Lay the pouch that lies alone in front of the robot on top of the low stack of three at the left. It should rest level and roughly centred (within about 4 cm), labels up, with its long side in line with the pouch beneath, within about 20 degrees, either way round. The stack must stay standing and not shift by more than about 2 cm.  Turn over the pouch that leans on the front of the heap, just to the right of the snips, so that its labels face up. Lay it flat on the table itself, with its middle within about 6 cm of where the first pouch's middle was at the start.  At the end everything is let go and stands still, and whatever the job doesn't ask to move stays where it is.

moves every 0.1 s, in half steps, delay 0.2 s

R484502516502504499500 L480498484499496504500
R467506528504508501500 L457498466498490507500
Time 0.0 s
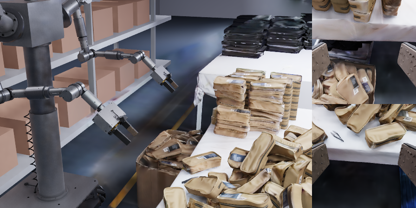C520 R474665601573565478471500404078e331631641 L527677806570568477470500405078e388632854 E500541

R462508536506508500500 L446500455499488509500
R458510538506508500500 L443500452497488510500
R458508538504508501500 L444498454497488510500
R458510538504508501500 L444498454499488509500
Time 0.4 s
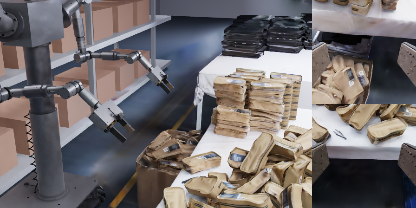C520 R469665607572565477466503406078e326632647 L519677800568571483477499403078e383633847 E500541

R456510538506510500500 L443498452499488509500e481498481
R458510538507510502500 L443498452497488510500e489498493
R459510540507508502500 L445498456499488509500
R456510538506508500500 L444498454499488509500
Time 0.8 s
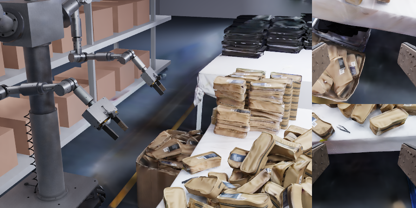C520 R460666616571566475460507408078e319632657 L507676789564576488486496401078e378633839 E500541

R456510538504510501500 L441498451497488510500e497498491
R456510538504510501500 L443496452497488510500e507500502
R458508538506508500500e460494524 L445496451499490509500
R458510538507508502500e458494514 L444498456498488511500
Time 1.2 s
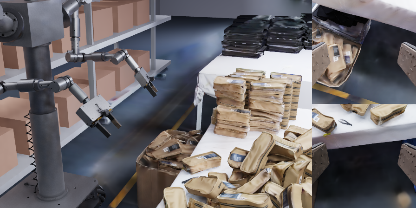C520 R451668626569567473454511412078e311631668 L494676778559580494497495400078e376633834 E500541

R457510536505508502500 L443498450497488510500e510498486
R458510538504510501500 L445498451497488510500e520500497
R457510540506510500500e457490517 L446498455499488511500
R456510538506508500500e455494499 L444496454499486509500
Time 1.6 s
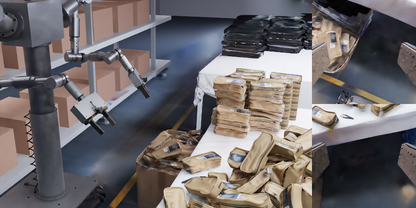C520 R443669635567568471449515416078e303629674 L483676769553584499507494400078e377632830 E500541

R474508515e475496500 L465498467498494505500e520500502
R475508519503506501500 L467500471498494507500e534502512
R464506531504508501500 L457498466501490508500
R457510540505508502500e461490503 L442496450497488510500
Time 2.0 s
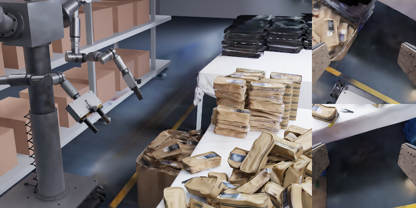C520 R437669641567568470445519419078e296627677 L475675763549587503515495401078e379632827 E500541

R471510521503506503500e474500481 L464498470498492505500e522498497
R472508518501504502500 L466498469498494505500e535500503
R464506530504508501500 L456498464499490509500
R474508522504506501500e477494495 L466498469498494507500e519496487
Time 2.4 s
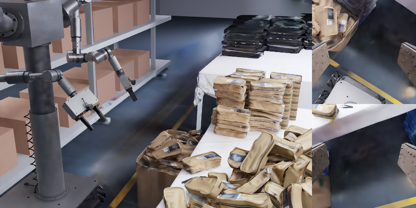C520 R430670648565570469441521422078e290625679 L466675756544589506523495403078e383631823 E500541

R473508520503506501500e476500481 L465498468498494505500e525496491
R464508530503506501500 L453498461499490509500
R476506521e479490505 L464498470498494507500e518494485
R473508520503506501500e480494496 L464498468498494505500e523494488
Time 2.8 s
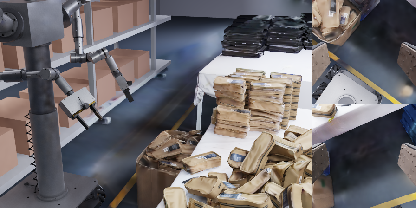C520 R424671655564571469437524426078e285623680 L458674748539592508529496404078e388630821 E500541

R481506511e484496497 L477500483e523496494
R474508522503504501500 L466498469498494507500
R479506514e486492503 L474500479498494505500e519494489
R474506522503504501500e481494494 L464498468498494507500e522492484
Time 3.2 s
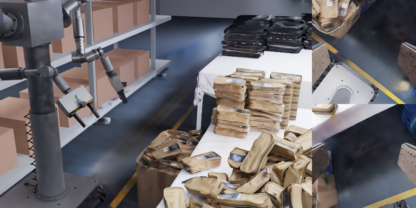C520 R421671659563571468435525428078e282622681 L452674744536593509532496405078e391629817 E500541

R464508530504508501500 L450500460499490509500
R475508519503504501500e484492503 L465498468498494505500e514492480
R474508517503504501500e485496493 L464498470498494507500e522490484
R481504511e490496495 L479500482499496504500e524492490
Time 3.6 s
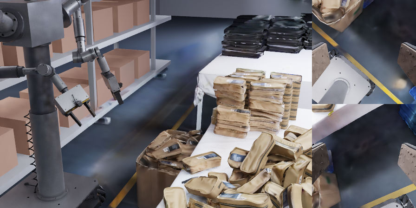C520 R415672665562572468433528432078e277619683 L444674736531595510538497408078e395627812 E500541

R480506515501504502500 L472500476499496504500
R475508519503506501500 L465498472498492505500
R474506522504506501500e488500483 L464498470498492507500e519488483
R481506511e495512468 L474500479498496505500e535488492
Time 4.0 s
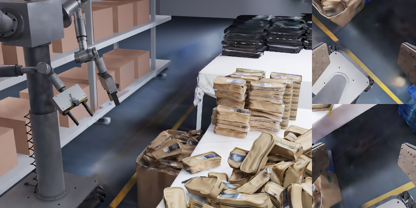C520 R411672670561572467430529434078e274618682 L439673732527595511543498410078e399625809 E500541

R487504506 L484498484499498503500
R486504507501502502500 L480500486
R487504506 L481500488499498503500e521492495
R489506504501504502500e502510476 L481500488499498504500e533490497
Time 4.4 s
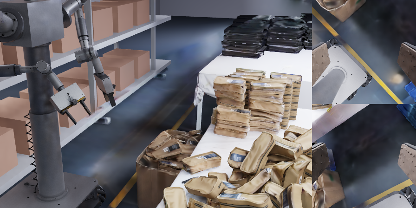C520 R408673672561572467429530436078e273618680 L436673729525596512546499411078e402623807 E500541

R491506503e504514469 L490500491
R492504503 L490500491499498503500
R492504503 L487502492
R492504503501502502500 L487502492499498503500e528490501
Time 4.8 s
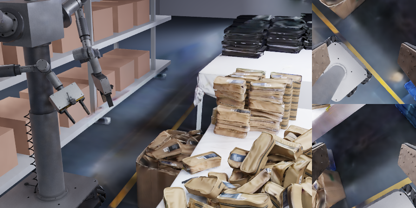C520 R407673674560573467428531438078e273619677 L433673727523596513547500412078e406621805 E500541

R492504503e500506483 L487502492e537488502
R493504498e502508476 L494500496
R496502495 L495500498
R498502494 L495502498
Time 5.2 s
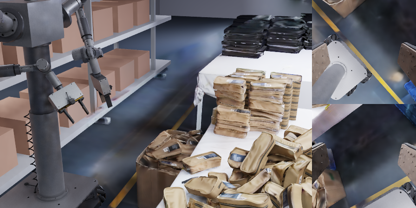C520 R405673675559573467427531438078e273620676 L431673726522597513548501412078e409620804 E500541

R499504496 L493502498
R499504496 L496502499
R497502497
R497502499
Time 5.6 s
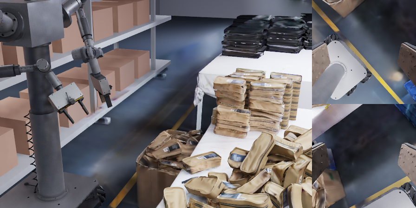C520 R405673675559573467428530438078e273620674 L431673726522597513548500412078e410619804 E500541

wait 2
B505499500
B509498500
B514496500
B517495500
B518494500
B518494500
B518494500
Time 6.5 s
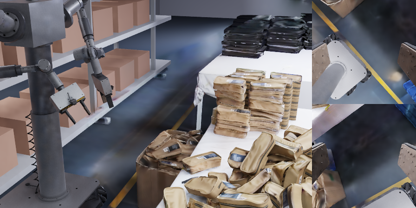C520 R408673673559573467428530438078e276620673 L434673723522597512548500412078e413619802 E500541

B518494500
B517494500
B517494500
B517494500
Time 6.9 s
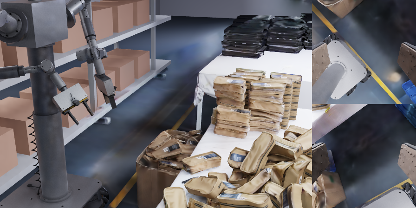C520 R413673670559573467428530438078e280620670 L438673721522597513548500412078e417619799 E500541

B518494500
B518494500
B518495500
B518495500
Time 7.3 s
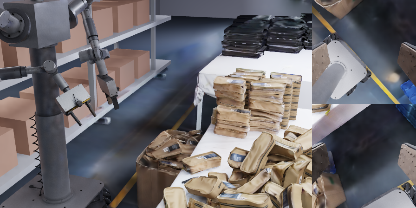C520 R417673667559573467428530438078e284620667 L442673718522597513548500412078e421619796 E500541

B518495500
B518494500
B518494500
B517494500
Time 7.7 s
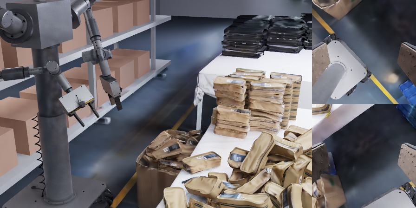C520 R421673665559573467428530438078e289620664 L447673715522597513548500412078e425619793 E500541

B517494500
B517494500
B518494500
B518494500
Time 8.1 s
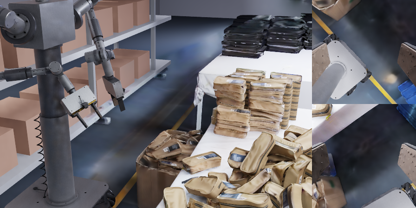C520 R425673662559573467428530438078e293620661 L450673712522597513548500412078e429619790 E500541

B518494500
B518494500
B518494500
B518494500
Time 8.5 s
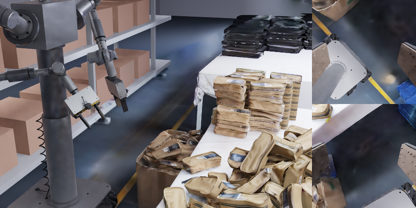C520 R428673659559573467428530438078e296620658 L454673709522597513548500412078e433619788 E500541

B518494500
B517494500
B517494500
B517495500
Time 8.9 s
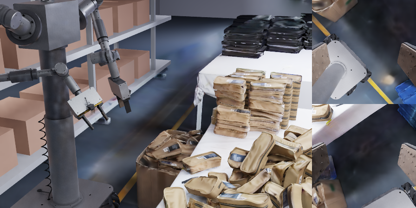C520 R433673656559573467428530438078e301620655 L459673706522597513548500412078e437619785 E500541

B518495500
B518495500
B518494500
B518494500
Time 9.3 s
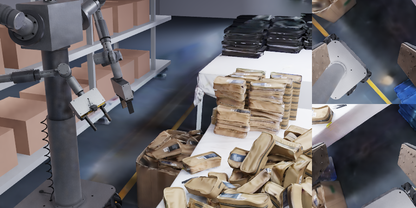C520 R436673653559573467428530438078e304620653 L462673704522597513548500412078e441619782 E500541

B517494500
B518494500
B518494500
B518494500
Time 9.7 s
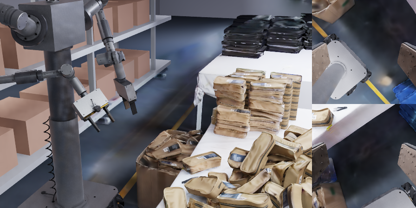C520 R441673650559573467428530438078e308620650 L466673701522597513548500412078e445619779 E500541

B518494500
B517494500
B517494500
B517494500
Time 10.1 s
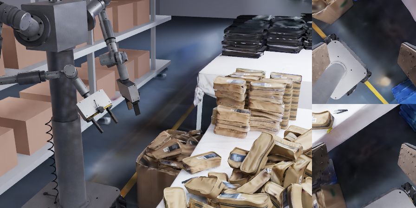C520 R445673647559573467428530438078e313620646 L471673697522597513548500412078e449619776 E500541

B518494500
B518494500
B518494500
B518494500
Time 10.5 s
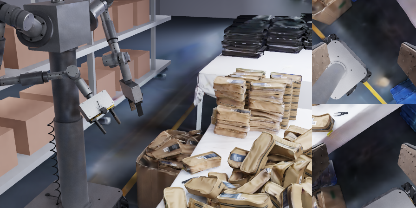C520 R449673645559573467428530438078e316620644 L474673695522597513548500412078e453619773 E500541

B518495500
B518495500
B518495500
B518494500
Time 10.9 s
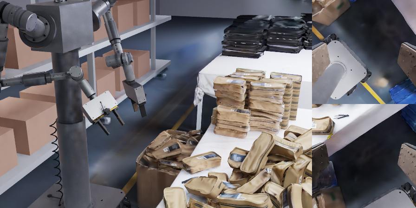C520 R453673642559573467428530438078e320620641 L478673692522597513548500412078e457619770 E500541

B517494500
B517494500
B517494500
B518494500
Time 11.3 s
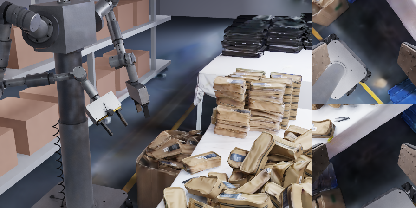C520 R457673639559573467428530438078e325620638 L483673689522597513548500412078e462619767 E500541

B518494500
B518494500
B518494500
B518494500
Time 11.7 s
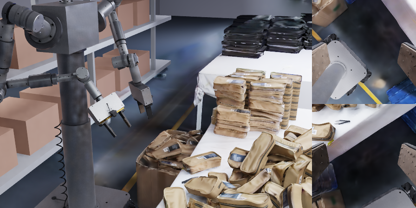C520 R461673636559573467428530438078e329620635 L487673686522597513548500412078e466619764 E500541

B518494500
B518494500
B517494500
B517494500
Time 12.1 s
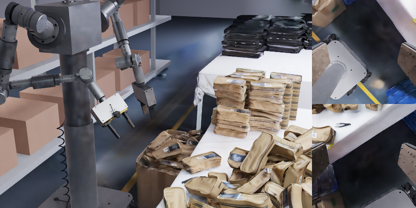C520 R465673633559573467428530438078e333620632 L491673683522597513548500412078e470619761 E500541

B517494500
B518495500
B518495500
B518495500
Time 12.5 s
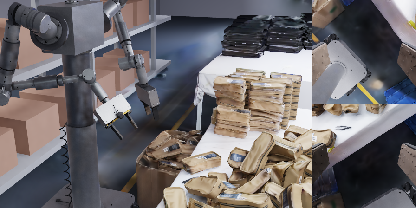C520 R469673630559573467428530438078e337620629 L495673680522597513548500412078e474619758 E500541

B518494500
B518494500
B518494500
B518494500
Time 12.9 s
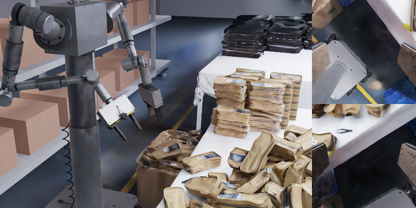C520 R474673627559573467428530438078e341620626 L499673677522597513548500412078e478619756 E500541

B517494500
B517494500
B517494500
B518494500
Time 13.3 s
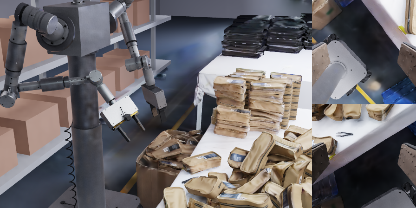C520 R478673624559573467428530438078e345620623 L503673674522597513548500412078e482619753 E500541

B518494500
B518494500
B518494500
B518494500
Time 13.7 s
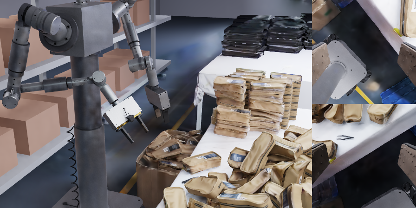C520 R482673621559573467428530438078e349620620 L507673671522597513548500412078e486619750 E500541

B518494500
B518494500
B517495500
B517495500
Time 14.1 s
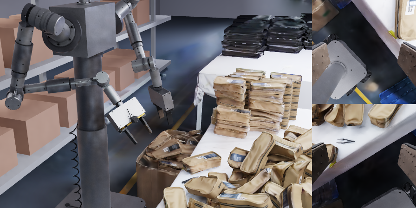C520 R485673618559573467428530438078e353620618 L511673669522597513548500412078e490619747 E500541

B517495500
B518494500
B518494500
B518494500
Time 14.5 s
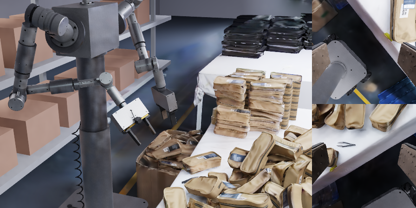C520 R490673615559573467428530438078e358620615 L516673666522597513548500412078e494619744 E500541

B518494500
B518494500
B518494500
B517494500
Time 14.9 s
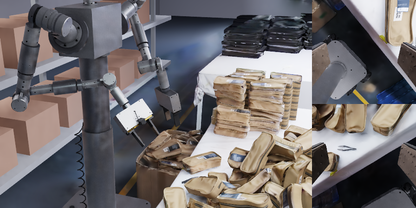C520 R493673613559573467428530438078e361620612 L519673663522597513548500412078e498619741 E500541

B517494500
B517494500
B518494500
B518494500
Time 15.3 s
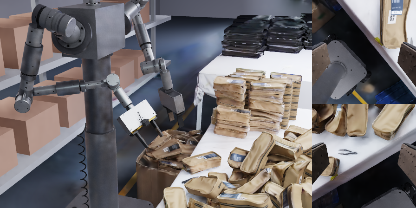C520 R498673609559573467428530438078e366620609 L524673660522597513548500412078e502619738 E500541

B518494500
B518494500
B518494500
B518495500
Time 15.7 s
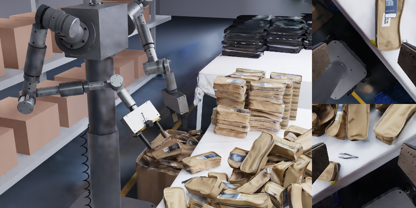C520 R501673607559573467428530438078e369620606 L527673657522597513548500412078e506619736 E500541

B518495500
B517494500
B517494500
B517494500
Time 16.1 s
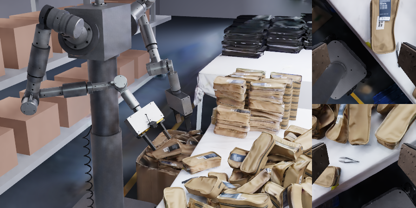C520 R506673604559573467428530438078e374620603 L532673654522597513548500412078e510619732 E500541

B518494500
B518494500
B518494500
B518494500
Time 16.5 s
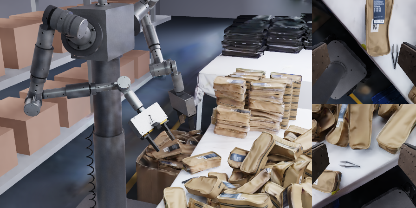C520 R510673601559573467428530438078e378620600 L536673651522597513548500412078e514619729 E500541

B518494500
B518494500
B518494500
B517495500
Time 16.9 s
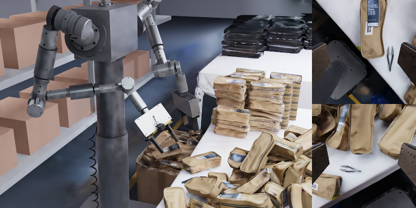C520 R514673598559573467428530438078e382620597 L540673648522597513548500412078e518619727 E500541

B517495500
B517495500
B518494500
B513495500
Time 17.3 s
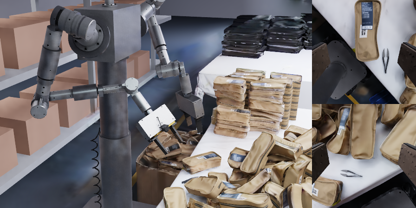C520 R518673595559573467428530438078e386620594 L544673645522597513548500412078e522619724 E500541

B508497500
hold
hold
hold
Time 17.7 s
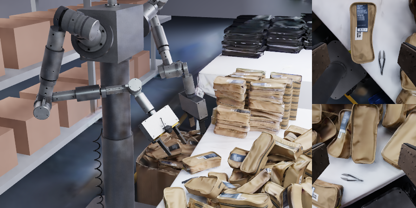C520 R521673593559573467428530438078e389620592 L546673643522597513548500412078e525620722 E500541

hold
R518518492506500504500 L506526504496498506500
R535536486510500511500 L512554511492498513500
R543542483512500515500 L514566516491498516500
R545544489514500514500e573534479 L514568516491498516500e517510543
R544544487514500514500e574534468 L514568514491498516500e520506540
